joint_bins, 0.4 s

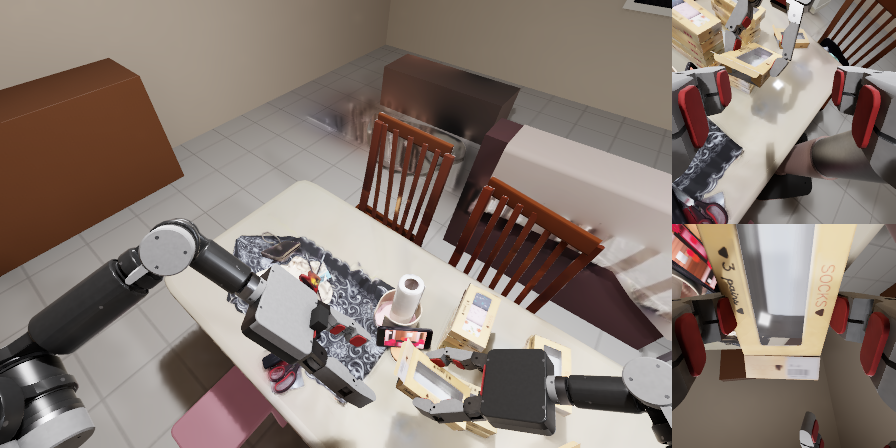R joints -108 92 -87 110 42 -80 -68, 306 -215 234, 24 67 -70, -89 44 12, 88. L joints -117 -98 138 -83 -56 79 30, 285 -58 395, -24 -71 -66, -95 5 30, 106. Torso joints 412. Base. Camera 80 -1 1048, 66 0 -75, 1 -100 0

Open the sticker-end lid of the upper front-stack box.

55 156 200 139 107 184 140 210 128 128 128 128 128 128 128 255 128 128 128 128
